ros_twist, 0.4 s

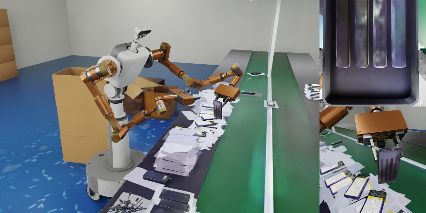R 675 -31 342, 43 90 -9, 89 -44 -14, 84. L 792 132 253, -26 -75 -60, 95 -30 -5, 64. Base. Camera 1336 -1647 896, -46 82 -34, 87 49 0

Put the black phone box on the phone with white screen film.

right_twist: {linear: {x: 0.000, y: 0.000, z: 0.000}, angular: {x: 0.00, y: 0.00, z: 0.00}}
right_gripper: {position: 0.083}
left_twist: {linear: {x: -0.134, y: -0.175, z: 0.132}, angular: {x: -1.06, y: 0.54, z: -0.12}}
left_gripper: {position: 0.046}
cmd_vel: {linear: {x: 0.000, y: 0.000}, angular: {z: 0.000}}
